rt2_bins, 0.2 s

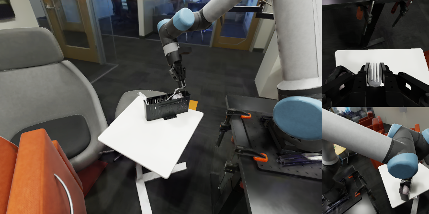R 429 -226 203, -40 44 -81, 42 87 26, 19. Camera 411 476 593, 13 -78 -61, -98 -18 2

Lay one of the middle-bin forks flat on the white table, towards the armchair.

0 125 127 152 128 128 128 255
